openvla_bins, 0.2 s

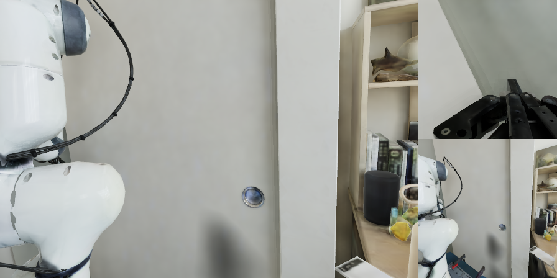R -581 109 981, 3 49 87, -86 -44 27, 0. Camera 481, -7 -98 -17

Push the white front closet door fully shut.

126 129 125 128 128 128 1
